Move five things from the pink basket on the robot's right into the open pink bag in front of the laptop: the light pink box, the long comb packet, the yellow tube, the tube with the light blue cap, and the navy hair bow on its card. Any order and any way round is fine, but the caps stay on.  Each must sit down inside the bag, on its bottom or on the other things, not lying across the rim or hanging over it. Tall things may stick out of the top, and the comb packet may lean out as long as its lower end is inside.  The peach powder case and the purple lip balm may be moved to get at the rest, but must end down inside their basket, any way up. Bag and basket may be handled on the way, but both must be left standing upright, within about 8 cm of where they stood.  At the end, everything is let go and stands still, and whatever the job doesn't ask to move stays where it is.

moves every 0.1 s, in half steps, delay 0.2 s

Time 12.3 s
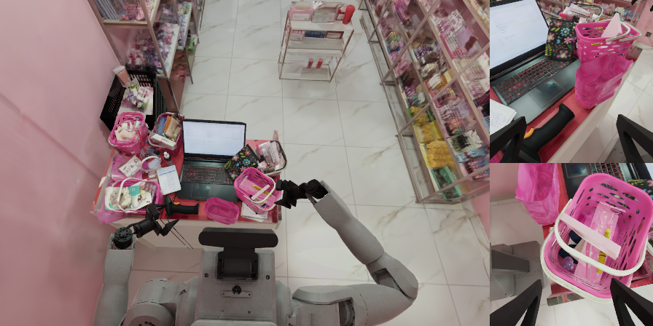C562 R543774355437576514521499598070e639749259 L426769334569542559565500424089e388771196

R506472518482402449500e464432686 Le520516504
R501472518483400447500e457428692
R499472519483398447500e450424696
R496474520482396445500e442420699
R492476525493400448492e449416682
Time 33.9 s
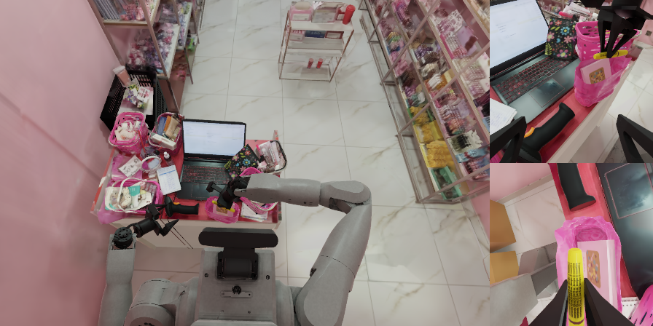C562 R476786348454589493532524592016e604718329 L426770334569542559565500424089e394775197

hold
R499530497503494497490
R496560494506490492490
R495576491505488487490
R492568488505488489490
R492544492503490493490e479526504
R495534496502494496490e486528497
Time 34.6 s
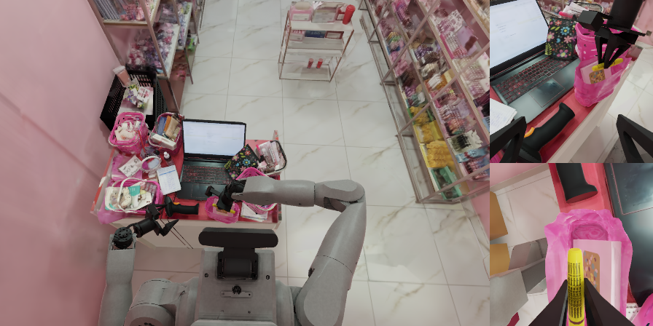C562 R475797348460592493527519594016e600720330 L426770334569542559565500424089e394775197

R497534497502498496490
R500536496502498496490
R498528495
R498520499
R500518500501498498490
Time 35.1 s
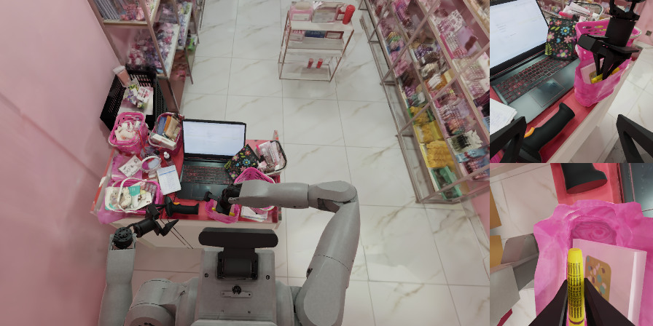C562 R474805346464593493524516596016e596725331 L426770334569542559565500424089e394775197

R498518499e499524493
R498518499e500528489
R499522493
R505520493
R503510499500500500514
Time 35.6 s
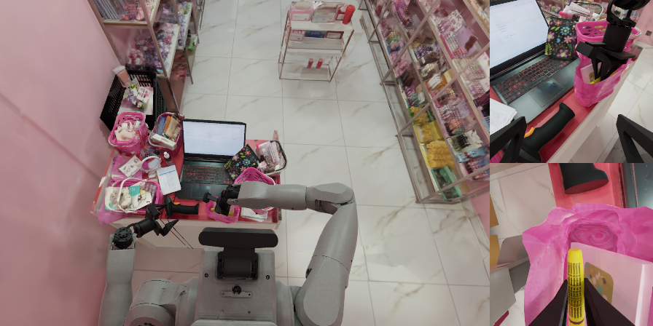C562 R473809346465593493523516596016e595729330 L425770334569542559565500424089e394775197

R499504502502500501507
hold
hold
hold
hold
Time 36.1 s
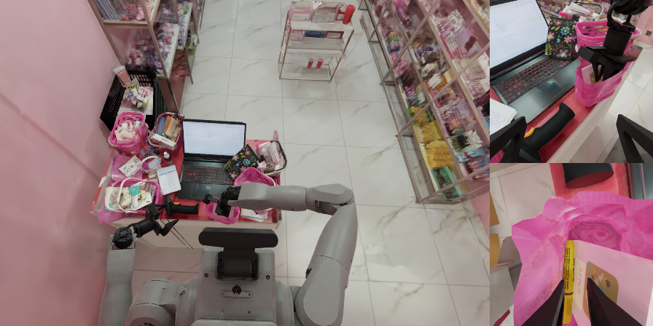C562 R474810346465593493523516596023e595729330 L425770334569542559565500424089e394775197

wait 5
R506454502
R508410506498498499500
R517392518499500502500
R526392541508504501500
R542428556510512502509
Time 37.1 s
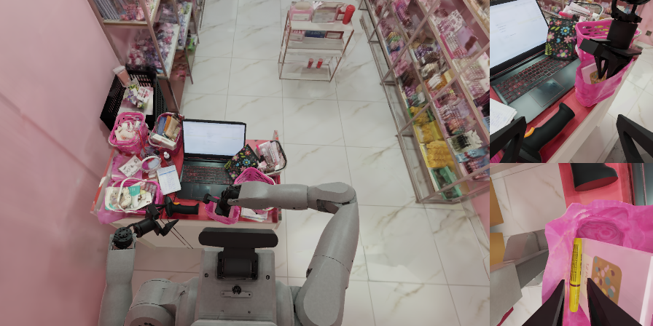C562 R474799345464593491521517596023e598724330 L425770334569542559565500424089e394775197

R548462561511518505509
R551486549507518505505
R553488545507518505509
R548482550508518508508
R546480551508518508505
